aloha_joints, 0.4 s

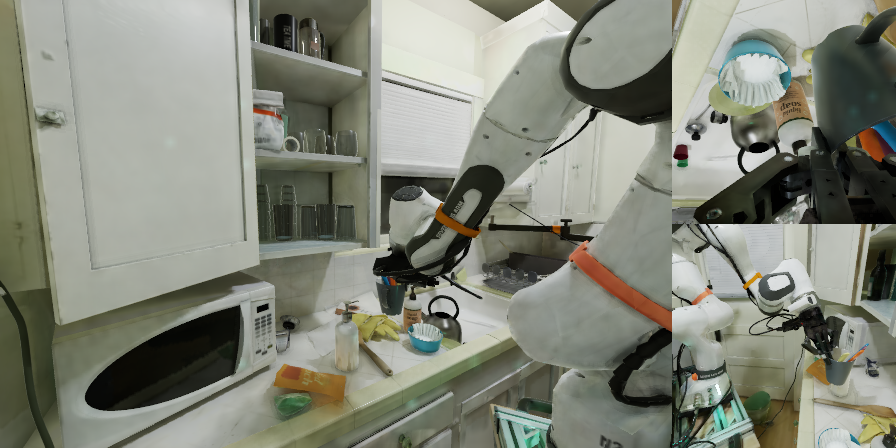R joints -68 -25 25 -159 -32 161 83, 321 -348 250, 8 -56 -82, 98 -9 16, 8. Camera 207 454 516, 39 -91 -9, -92 -39 -1
[-1.178, -0.445, 0.436, -2.770, -0.557, 2.802, 1.455, 0.09]

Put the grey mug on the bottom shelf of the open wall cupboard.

[-0.802, -0.715, 0.196, -2.672, -0.336, 2.477, 1.121, 0.00]
